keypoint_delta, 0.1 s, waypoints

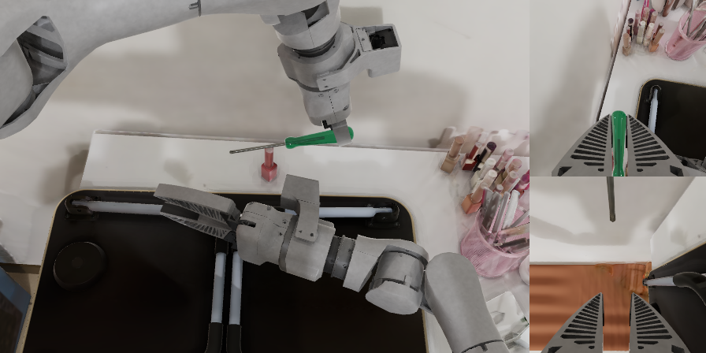R -137 736 389, -95 0 33, 0 100 0, 44. L 116 718 499, 25 96 12, 17 8 -98, 23. Camera 856, 0 86 50, 100 0 0

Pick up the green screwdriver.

R500500500500505500500496500 L474500497498498523507501479
